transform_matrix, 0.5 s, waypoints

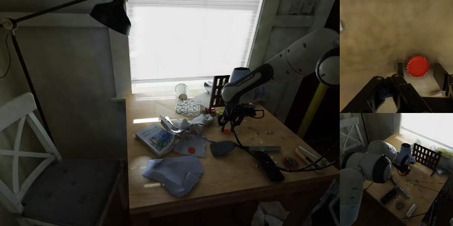R 650 -246 12, 0 0 -100, 67 74 0, 49. Camera 282 607 646, 58 -62 -53, -72 -70 3
matrix: -0.742 0.671 0.002 0.650 0.671 0.742 0.004 -0.246 0.001 0.004 -1.000 0.012; gripper: 0.049

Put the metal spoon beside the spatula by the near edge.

matrix: -0.848 0.530 0.005 0.652 0.530 0.848 0.002 -0.237 -0.003 0.004 -1.000 0.063; gripper: 0.050
